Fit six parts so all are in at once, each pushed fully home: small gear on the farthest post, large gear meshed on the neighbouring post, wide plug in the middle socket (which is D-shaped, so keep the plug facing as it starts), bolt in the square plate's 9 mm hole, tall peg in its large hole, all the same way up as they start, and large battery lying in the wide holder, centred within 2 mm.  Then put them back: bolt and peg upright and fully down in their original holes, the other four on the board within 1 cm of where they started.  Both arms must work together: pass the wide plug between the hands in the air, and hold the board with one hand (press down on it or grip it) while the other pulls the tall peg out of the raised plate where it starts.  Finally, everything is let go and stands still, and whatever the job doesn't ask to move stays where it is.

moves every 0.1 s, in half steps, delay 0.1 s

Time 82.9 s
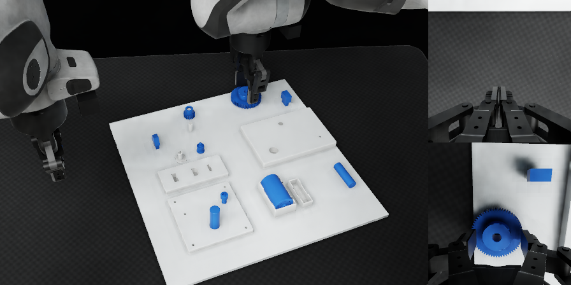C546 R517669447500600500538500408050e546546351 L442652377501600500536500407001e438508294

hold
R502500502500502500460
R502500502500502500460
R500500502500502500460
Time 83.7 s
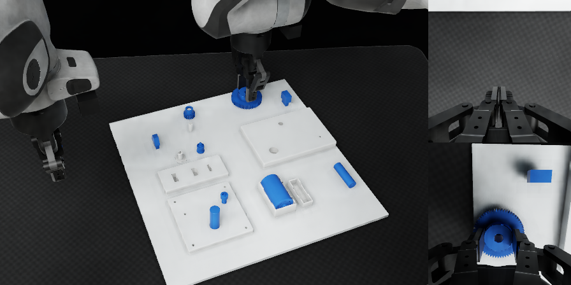C546 R517669447500600500538500408031e546545351 L442652377501600500536500407001e438508294

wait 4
R500490502
R500480502
R483462487502492500490
R466446469504482500490
R452436450504472500490
R445428434504466498490
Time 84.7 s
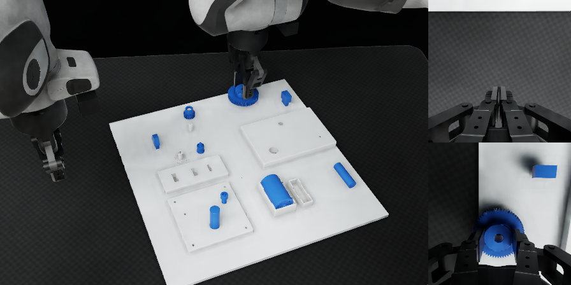C546 R514667447499600501541501409031e546544350 L442652377501600500536500407001e438508294

R444434420506462496490
R446444414508458495490
R450462410508458495490
R454476410508458495490
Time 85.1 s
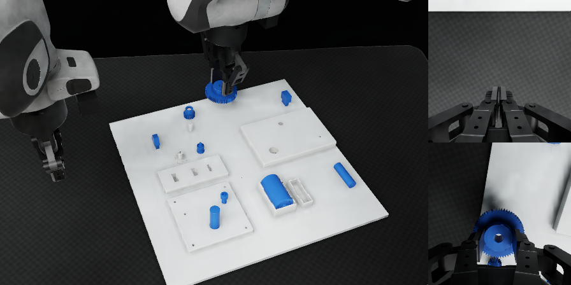C546 R503661440496600503555505417031e544538345 L442652377501600500536500407001e438508294

R462486419508460495490
R469490428509464493490
R486490445507474492490
R492488451505476492490
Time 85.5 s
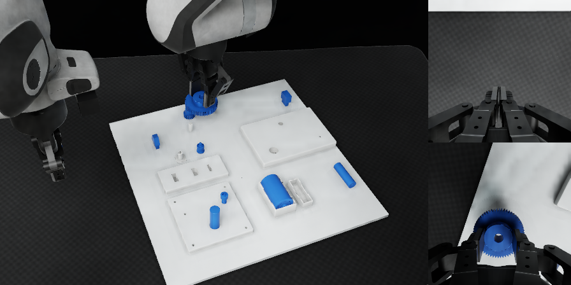C546 R495661432495600505568507427031e543534342 L442652377501600500536500407001e438508294

R493488457504478494490
R499486464504482494490
R499486464506482494490
R499488464507484492490
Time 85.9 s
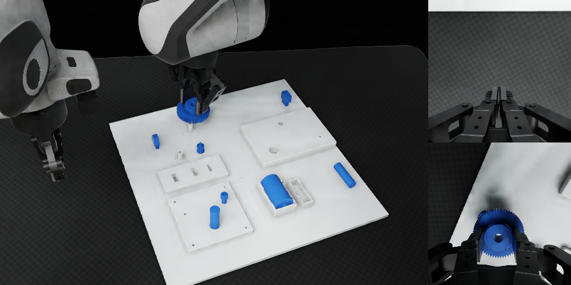C546 R491662428494600505573508433031e542534341 L442652377501600500536500407001e438508294

R501486466505484492490
R502490468505486492490
R506494472504488494490
R510494477504490494490
